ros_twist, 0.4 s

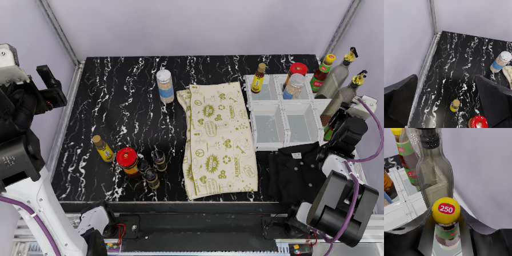R 342 -496 177, 87 -49 -9, -49 -87 0, 33. L 230 380 462, 96 21 -20, 22 -98 1, 86. Camera -177 6 953, 51 2 -86, 0 -100 -2

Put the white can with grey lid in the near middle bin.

right_twist: {linear: {x: 0.002, y: -0.001, z: 0.010}, angular: {x: -0.03, y: -0.04, z: 0.00}}
right_gripper: {position: 0.051}
left_twist: {linear: {x: 0.000, y: 0.000, z: 0.000}, angular: {x: 0.00, y: 0.00, z: 0.00}}
left_gripper: {position: 0.086}
